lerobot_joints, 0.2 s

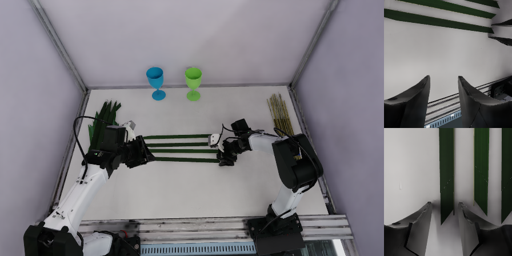R joints 12 101 51 -21 -39 -60, 304 -159 23, 11 66 -74, 98 -19 -2, 35. L joints -19 74 57 -36 18 -29, 274 142 178, 45 -48 -75, -6 -86 51, 36. Camera -132 26 985, 54 -7 -84, -14 -99 -1
{"right_j1.pos": 12.0, "right_j2.pos": 101.5, "right_j3.pos": 50.6, "right_j4.pos": -21.0, "right_j5.pos": -38.8, "right_j6.pos": -60.0, "right_grip.pos": 39, "left_j1.pos": -19.0, "left_j2.pos": 74.0, "left_j3.pos": 57.0, "left_j4.pos": -36.0, "left_j5.pos": 17.7, "left_j6.pos": -28.6, "left_grip.pos": 40}

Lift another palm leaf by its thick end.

{"right_j1.pos": 11.9, "right_j2.pos": 102.6, "right_j3.pos": 50.2, "right_j4.pos": -20.3, "right_j5.pos": -38.6, "right_j6.pos": -59.6, "right_grip.pos": 40, "left_j1.pos": -19.0, "left_j2.pos": 74.1, "left_j3.pos": 57.0, "left_j4.pos": -36.0, "left_j5.pos": 17.7, "left_j6.pos": -28.6, "left_grip.pos": 40}
